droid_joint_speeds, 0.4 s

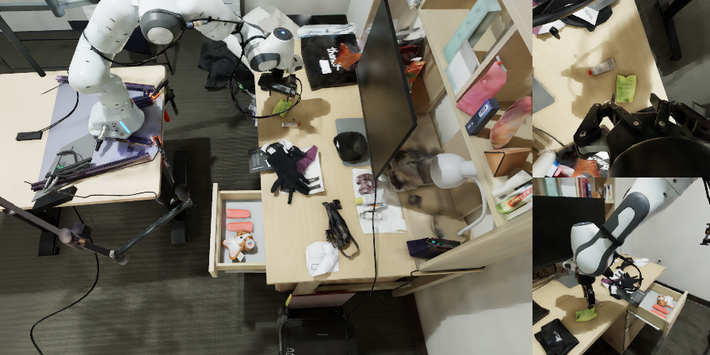R joints -7 40 13 -104 -14 144 -45, 648 62 93, 1 0 -100, -87 49 -1, 77. Camera 475 -904 1275, 6 44 -90, 99 -10 1

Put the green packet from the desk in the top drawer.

[0.02, 0.01, -0.02, 0.02, 0.04, -0.01, -0.03, 0.11]
